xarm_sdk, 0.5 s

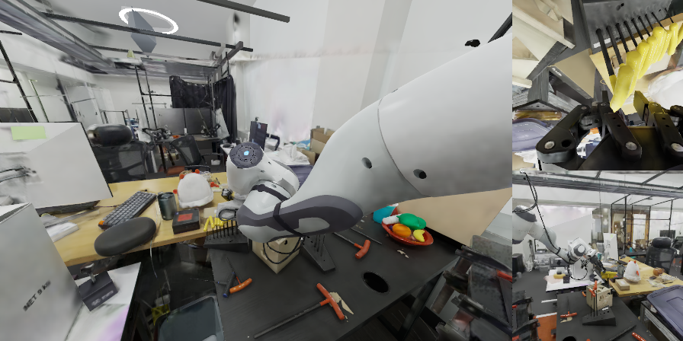R 780 218 222, 57 -34 -75, 66 73 16, 35. Camera 324 529 564, 71 -61 -35, -65 -76 1
arm.set_servo_cartesian([779.7, 217.9, 222.1, 167.7, 39.6, 130.2])
arm.set_gripper_position(347)

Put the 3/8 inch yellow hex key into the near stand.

arm.set_servo_cartesian([790.8, 216.6, 205.3, 167.1, 39.1, 130.2])
arm.set_gripper_position(342)
